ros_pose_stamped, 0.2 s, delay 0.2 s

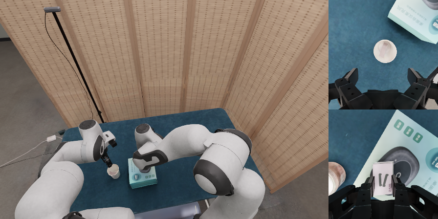R 358 96 127, -1 2 -100, -63 78 3, 27. L 327 323 215, -3 2 -100, -77 -64 1, 85. Camera -123 10 1106, 68 -4 -73, -6 -100 -1
right_pose: {position: {x: 0.3582, y: 0.0960, z: 0.1269}, orientation: {x: 0.334, y: -0.942, z: -0.014, w: 0.003}}
right_gripper: {position: 0.0269}
left_pose: {position: {x: 0.3271, y: 0.3232, z: 0.2154}, orientation: {x: -0.906, y: 0.424, z: 0.017, w: 0.004}}
left_gripper: {position: 0.0849}

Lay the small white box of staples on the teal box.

right_pose: {position: {x: 0.3625, y: 0.0969, z: 0.1239}, orientation: {x: 0.329, y: -0.944, z: -0.001, w: 0.001}}
right_gripper: {position: 0.0470}
left_pose: {position: {x: 0.3232, y: 0.3166, z: 0.2153}, orientation: {x: -0.906, y: 0.424, z: 0.000, w: -0.001}}
left_gripper: {position: 0.0850}
